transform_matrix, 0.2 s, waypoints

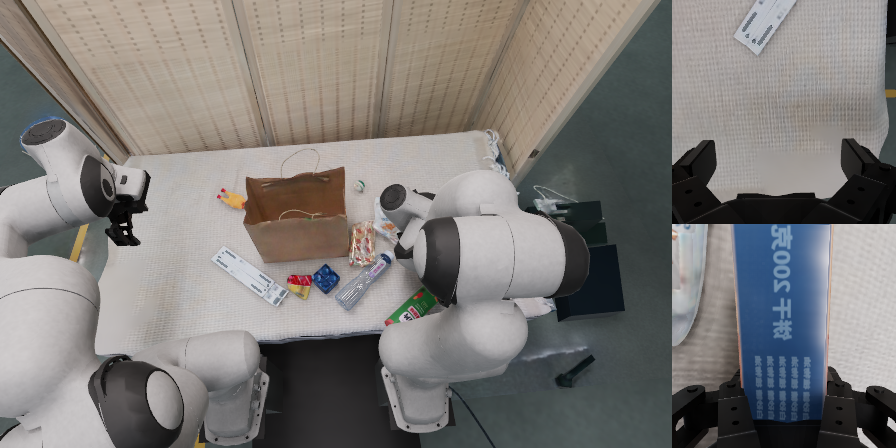R 378 -327 92, 12 -43 -90, 21 -87 45, 37. L 327 421 341, 0 0 -100, -100 2 0, 85. Camera -122 -35 1132, 47 -2 -88, -6 -100 -1
right matrix: 0.970 0.214 0.118 0.378 0.244 -0.869 -0.430 -0.327 0.010 0.445 -0.895 0.092; gripper: 0.037
left matrix: -0.020 -1.000 -0.003 0.327 -1.000 0.020 -0.004 0.421 0.004 0.003 -1.000 0.341; gripper: 0.085

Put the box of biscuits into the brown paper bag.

right matrix: 0.995 0.059 0.080 0.378 0.088 -0.903 -0.422 -0.306 0.047 0.427 -0.903 0.164; gripper: 0.020
